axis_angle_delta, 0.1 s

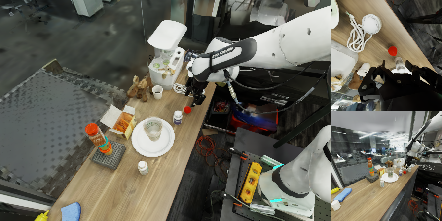R 505 -208 106, 22 21 -95, -68 73 1, 69. Camera 387 364 835, 23 -52 -82, -91 -41 0

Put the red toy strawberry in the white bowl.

position: 0.2 -0.2 -1.5; rotation: -0.81 -0.01 0.59 0.5; gripper: 7.0
